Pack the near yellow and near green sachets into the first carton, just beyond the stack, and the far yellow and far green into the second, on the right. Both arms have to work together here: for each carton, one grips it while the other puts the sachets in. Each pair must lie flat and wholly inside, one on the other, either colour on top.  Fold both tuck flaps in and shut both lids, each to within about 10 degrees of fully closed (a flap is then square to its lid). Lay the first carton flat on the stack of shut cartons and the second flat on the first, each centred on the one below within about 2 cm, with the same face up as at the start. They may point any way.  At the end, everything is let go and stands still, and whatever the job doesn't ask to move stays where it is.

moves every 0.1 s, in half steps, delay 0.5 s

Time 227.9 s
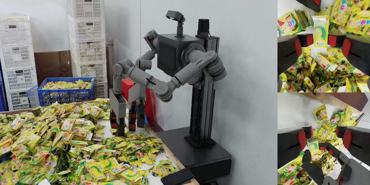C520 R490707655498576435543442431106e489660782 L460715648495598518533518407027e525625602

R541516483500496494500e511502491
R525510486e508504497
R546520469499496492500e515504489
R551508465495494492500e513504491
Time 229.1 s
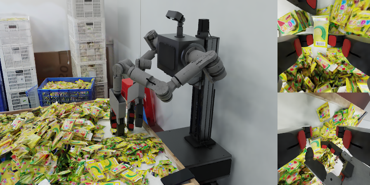C520 R487707657496577436544444430106e488660783 L460715648495598518533518407027e525625602

R550522475499498488500e513502489
R552514478499496490500e511502491
R560520468499496486500e513502487
R541512485499498490500e509502493
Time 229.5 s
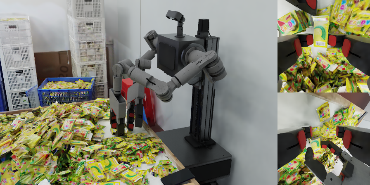C520 R487707656496576436544443430106e488660783 L460715648495598518533518407027e525625602

R562520468499498484500e513502487
R541510485501498492500e507500492
R560522468499500484500e515502487
R541510483499498490500e508502495
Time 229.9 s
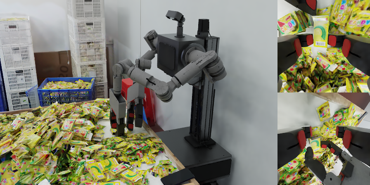C520 R486707657496577436545444430106e488660783 L460715648495598518533518407028e525625602

R517512489
R546522475499498488500e513504493
R550510475499496490500e509502493
R558520468497496486500e513504491
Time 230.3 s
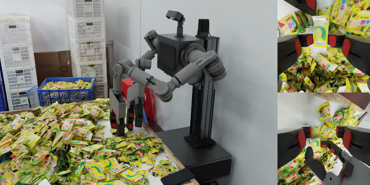C520 R487708656496577436544444430106e488660783 L460715648495598518533518407028e525625602

R541512485499498492500e508504497
R517510487
R546520475499498490500e511502491
R548516479499496492500e507500492
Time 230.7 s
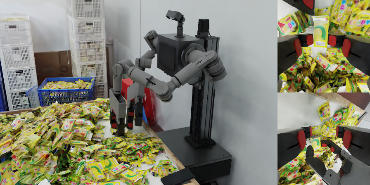C520 R486707657496577436544444430106e488660783 L460715648495598518533518407028e525625602

R556520468497496488500e511502491
R541512485499498492500e508502495
R515512491
R544520477501498490500e511502491
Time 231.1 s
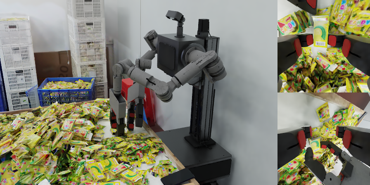C520 R487707657496577436544444430106e489660783 L460715648495598518533518407028e525625602

R531512486500498494500e502500494
R513510491
R542522473499496492500e513504493
R529512486498496494500e504502496
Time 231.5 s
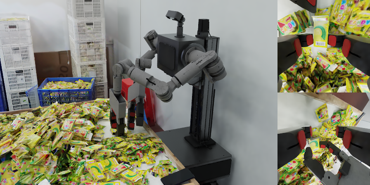C520 R488707656497576435544443430106e488660783 L460715648495598518533518407028e525625602

R546522469499496490500e511502493
R544514473497496492500e509502493
R553520464497496488500e513502489
R555510464497494490500e513502489
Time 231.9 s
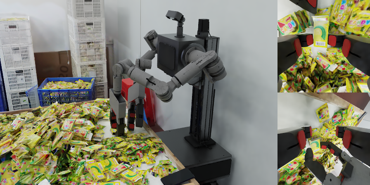C520 R488707657497577436543443430106e489660783 L460715648495598518533518407028e525625602

R561522458497494488500e515502487
R539510483498496494500e508502495
R557522462497496486500e515504487
R539512481499498492500e508502495
